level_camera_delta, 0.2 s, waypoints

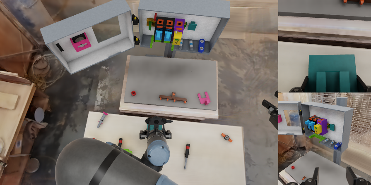R 371 554 182, -49 41 77, 85 0 53, 48. L 45 966 161, 1 92 40, 100 0 0, 73. Camera 1769, -3 94 35, 100 3 0

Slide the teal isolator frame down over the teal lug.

R495502501503500499494 L500442501497500499460
